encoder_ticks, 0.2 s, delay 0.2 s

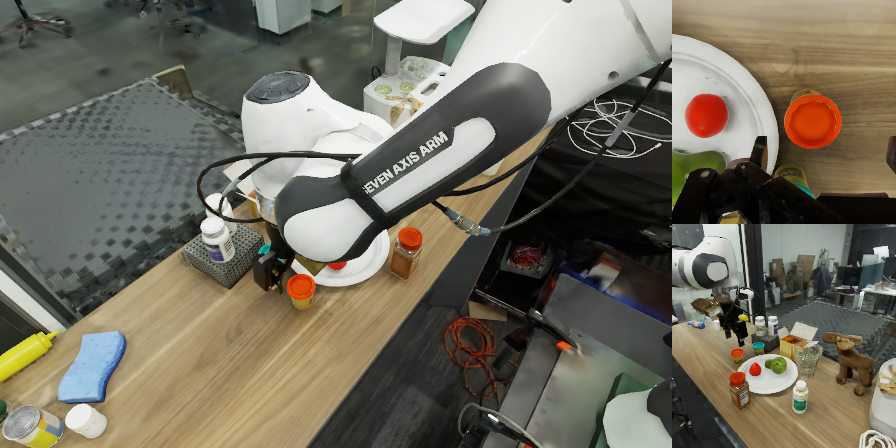R joints 9 22 7 -118 -4 139 18, 571 171 98, 1 0 -100, 0 100 0, 82. Camera 285 415 644, 42 -51 -75, -77 -64 0
2154,2294,2133,708,1998,3627,2257,82

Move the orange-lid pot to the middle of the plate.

2155,2295,2130,708,1991,3623,2259,82
